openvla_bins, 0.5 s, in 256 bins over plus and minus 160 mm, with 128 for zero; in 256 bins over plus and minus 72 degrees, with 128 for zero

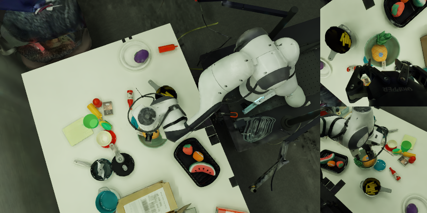R -47 111 1312, 1 22 98, -8 97 -22, 86. Camera 1452, 0 -21 -98

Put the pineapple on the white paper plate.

128 128 128 128 128 128 250
